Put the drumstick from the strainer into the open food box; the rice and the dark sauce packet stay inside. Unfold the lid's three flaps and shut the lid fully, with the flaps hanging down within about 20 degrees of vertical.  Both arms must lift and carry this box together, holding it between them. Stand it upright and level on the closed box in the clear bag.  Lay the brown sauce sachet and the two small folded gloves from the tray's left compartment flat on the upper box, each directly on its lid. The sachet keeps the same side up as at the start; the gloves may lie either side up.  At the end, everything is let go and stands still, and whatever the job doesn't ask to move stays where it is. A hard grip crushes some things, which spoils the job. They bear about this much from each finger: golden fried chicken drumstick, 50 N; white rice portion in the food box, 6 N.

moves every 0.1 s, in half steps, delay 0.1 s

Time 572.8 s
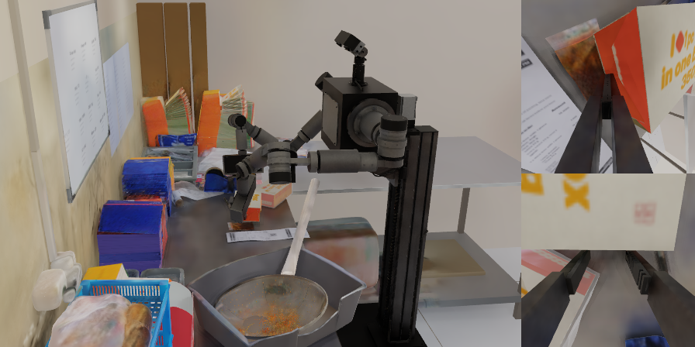C520 R485715754507598480400508502038e530679792 L486714707500582558529445578000e514616607

R499496488 L501494510
R499498488 L501494510
R499498488 L501494510
R499496488 L501494510
R499496488 L501494510
R499496488 L501494510
R497498488 L501494510
R499498488 L501494510
R499496488 L501494510
R499496488 L499494510
R499480488500498500500 L501478512
R501460490 L504462515
R501450490498498498500 L504454515
R501450490500498496500 L502450514
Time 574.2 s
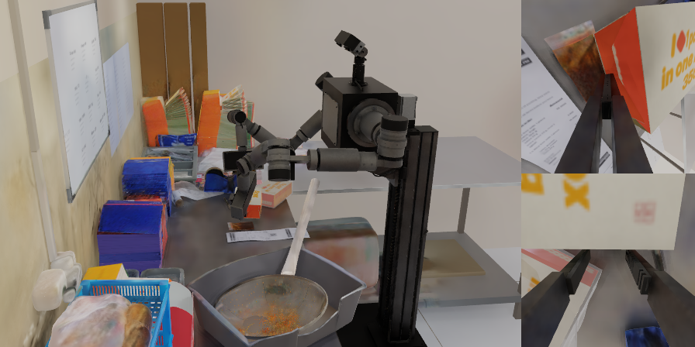C520 R485710754508598481400509502038e528677791 L486710707500582558529445578000e514614606

R504452496 L504450523
R510452503498502498500 L505454529
R520468518496506500500 L509468547
R527482531494510501500 L514478560
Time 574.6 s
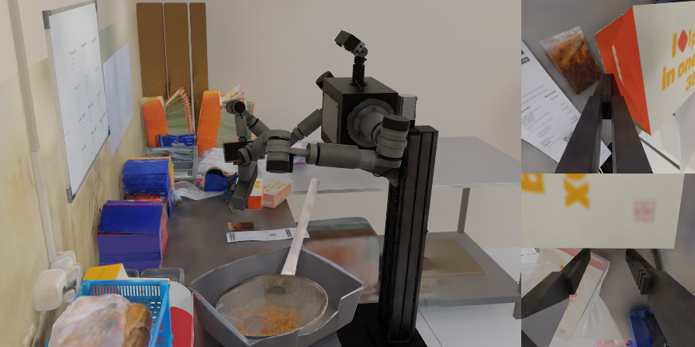C520 R488700756511598481401511504038e523673790 L487702709500582558529445578000e514608607

R528494537494512501500e520518540 L513486566
R530500539494512501500e525520547 L511494564
R532500542494512501500 L518496572
R532500542494512501500 L519494570
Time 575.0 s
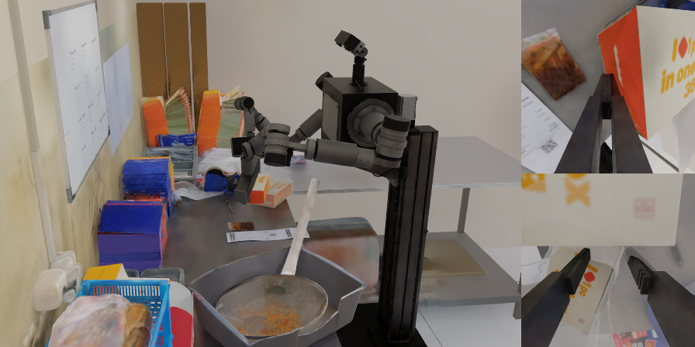C520 R494699764508597477402512514038e528677797 L489700718500582558529445578000e513606615

R532502540494510503500 L517494570
R532502540494512503500 L519496568
R530500537494512503500e535514550 L515494564
R530500539494510503500e536512558 L519494564
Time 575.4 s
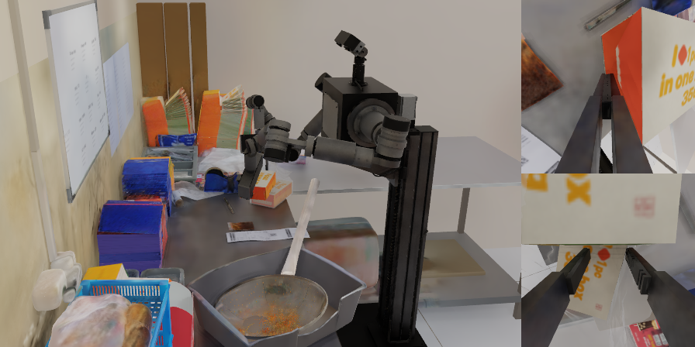C520 R502699774505596472404512525038e535681804 L492700729499582558530445578000e514606624

R530500541494510503500 L517494564
R530500539494512503500 L515494564
R530500537494512503500 L517494564
R530502537494512503500e550504556 L515494562
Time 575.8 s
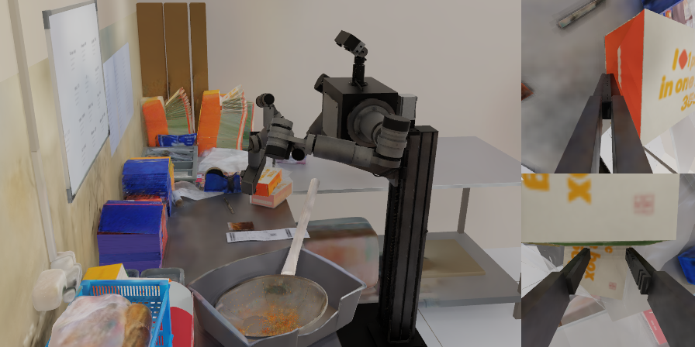C520 R509699783500595468407512534038e544683814 L494700739499582558532446578000e516607634

R530502539494512503500e557500567 L521496567
R530500539496512504500 L519496562
R528500535496510504500 L522498559
R527502533496510504500e571494550 L522498561
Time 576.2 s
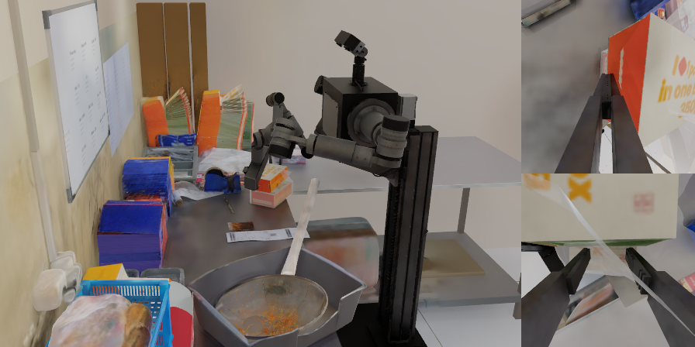C520 R516699792495594465411512544038e556684824 L497700750499582558532445578000e519610643

R516512520496506504500e567490549 L514506542
R507520509 L511516525
R500522500 L510518517
R496520496 L509516513
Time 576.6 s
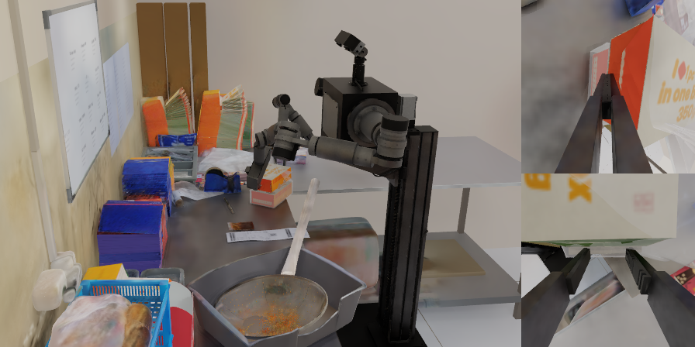C520 R520703797493593465413512549038e567683830 L498703756498582558532445578000e522614649

R497508494e519496512 L507508509
R497500494e511496511 L507498509
R500498504 L502496502
R503498510 L497496494
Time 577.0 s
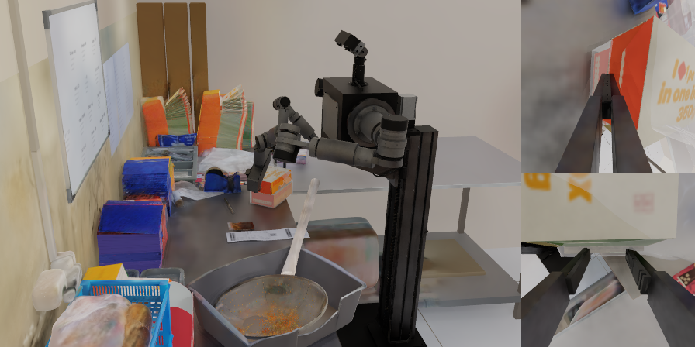C520 R520705797493593465413512548038e571682832 L499705756499581558531445578000e522615649

R508498517 L496496485
R512498523 L490496479
R513500526 L485498474
R515500528e532486524 L483500472
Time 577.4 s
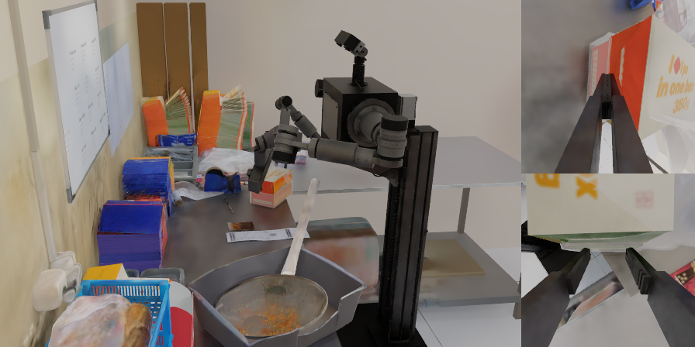C520 R521704800492592463412510546038e575681834 L500704754501580560530443576000e521615646

R508500517e522490516 L492500483
R502500504 L498500496
hold
hold
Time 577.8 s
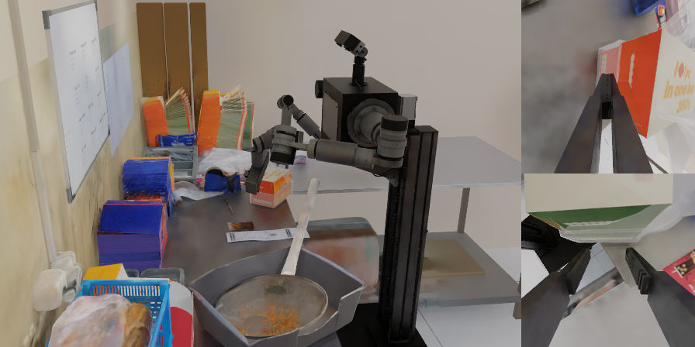C520 R523704803492593463412510546038e577680837 L498704751500580560530442576000e519614642

hold
R496474502500506502500 L499488476
R490448503500514502500 L495476449
R475426491502520504500 L494462423
R462410480501526506500e387474524 L492452403
R444442446501528508500e400478509 L492448392496498502500
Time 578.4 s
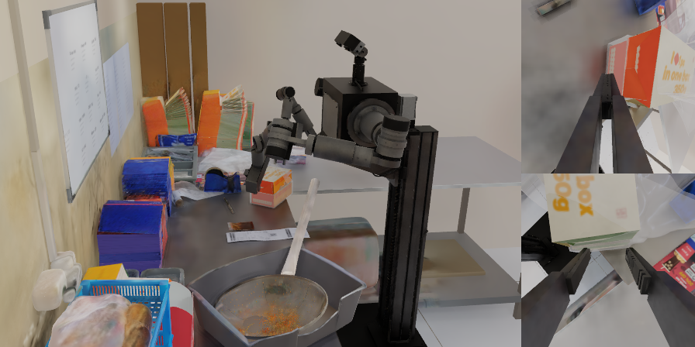C520 R519692801485592464419510558038e564679836 L498698739501580560530442576000e516606631

R437480415501526508500 L492446388496498504500
R432494400499526508500 L492448385496500504500
R433498396499524508500 L495452383494500503500
R435500396501524508500e423496433 L495460379494500503500
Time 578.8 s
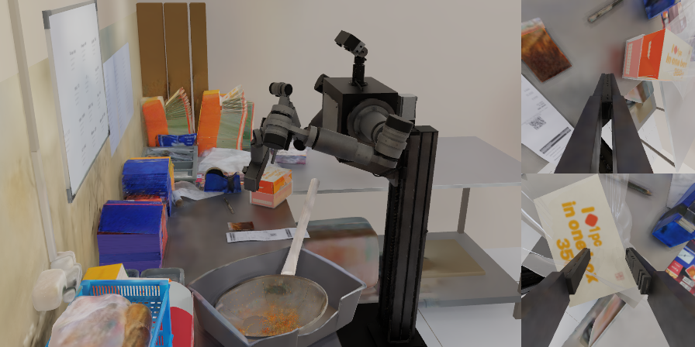C520 R506687784474591469432506573038e544677830 L497688715500582558531445578000e516592610

R435500396501526506500e427490432 L495464375
R436502401501524506500 L495472375496498502500
R437500399499526506500 L499476375494498503500e541480396
R447508398499526506504 L499476375
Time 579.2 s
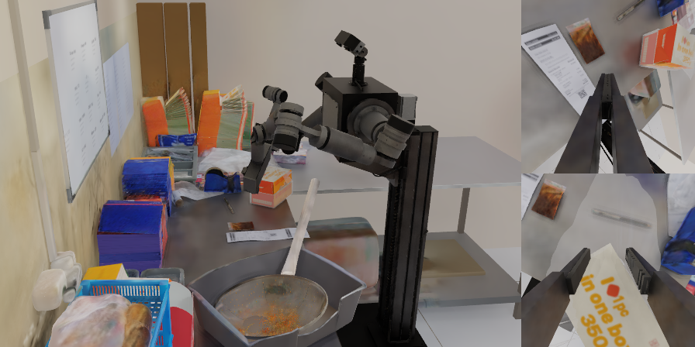C520 R492688762464590476448502586038e530677813 L497681689498584554532449580000e522586587

R455514397499524506500 L499478375496500502500
R471526394500522504512 L501480375496498502500
R483534398502522504510 L501478379496498502500
R494540403501522506515 L500482405
